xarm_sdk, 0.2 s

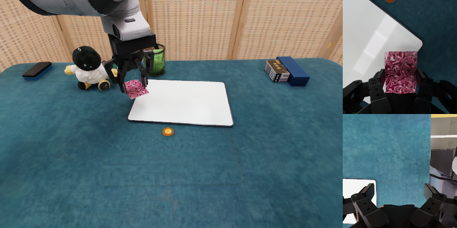R 337 -255 310, 2 1 -100, -100 0 -2, 85. L 556 124 75, 1 -1 -100, -56 83 -2, 53. Camera 107 -14 368, 75 5 -66, 6 -100 -1
right.set_servo_cartesian([337.0, -254.6, 310.2, -179.0, 0.3, -90.2])
right.set_gripper_position(849)
left.set_servo_cartesian([555.6, 124.1, 75.5, -179.1, -0.1, -145.8])
left.set_gripper_position(532)

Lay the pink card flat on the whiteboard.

left.set_servo_cartesian([560.1, 79.1, 77.0, -180.0, 0.2, -145.2])
left.set_gripper_position(530)
